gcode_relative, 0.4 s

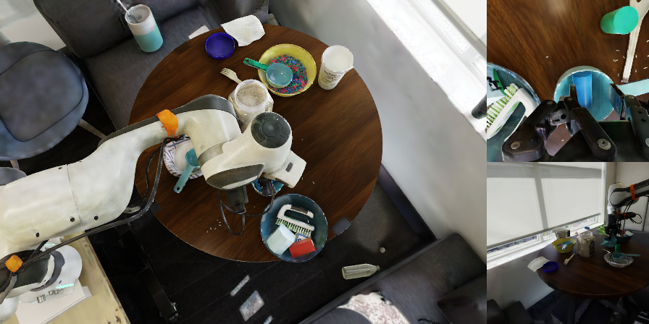R 669 -146 78, -1 2 -100, 28 96 2, 45. Camera 504 -317 968, 16 25 -96, 84 -54 0

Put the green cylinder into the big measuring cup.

G91 G1 X-27.0 Y21.0 Z13.5 A7.1 B13.3 C-21.6 S57.2
